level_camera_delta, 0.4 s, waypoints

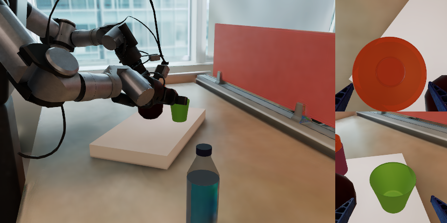R 18 327 1149, 43 34 84, 89 0 -46, 103. L -71 344 1352, 51 84 17, 30 1 -95, 103. Camera 467, 0 31 95, 100 1 0

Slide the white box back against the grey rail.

R500500500500500500501 L489462497500500500500
